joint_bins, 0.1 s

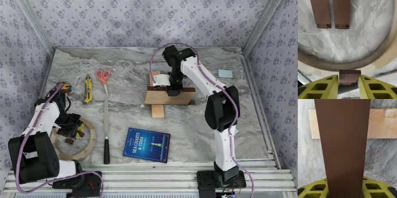R joints 25 122 112 -77 -7 -67, 374 -102 127, -1 13 -99, 100 5 0, 22. L joints 11 79 48 -63 11 -59, 192 316 75, -5 -19 -98, 95 -30 1, 21. Camera -144 3 971, 49 0 -87, 0 -100 0

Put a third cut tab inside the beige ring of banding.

128 128 128 128 128 128 0 128 130 124 134 128 128 0
